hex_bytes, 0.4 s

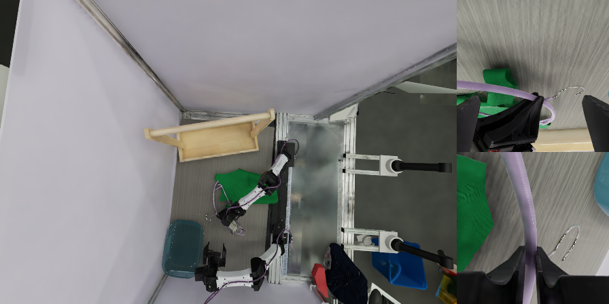R -68 1209 -380, -43 71 -56, -67 -67 -33, 10. L -82 1134 -543, 2 99 16, -100 1 7, 88. Camera 1258, 0 100 6, 100 0 0

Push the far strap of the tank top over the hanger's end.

8007877EA7FE8317CCFF3800800800800800800011
